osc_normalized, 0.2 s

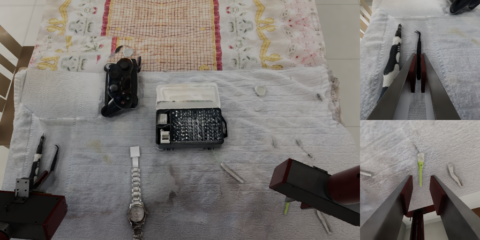R 418 -300 52, 0 0 -100, -41 -91 0, 26. L 468 253 20, 74 -6 -66, -8 -100 0, 6. Camera 363 -60 624, 38 1 -92, 0 -100 -1

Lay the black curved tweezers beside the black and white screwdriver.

[0.000, 0.000, 0.000, 0.000, 0.000, 0.000, 0.41, 0.000, 0.000, 0.000, -0.006, 0.005, 0.004, 1.00]
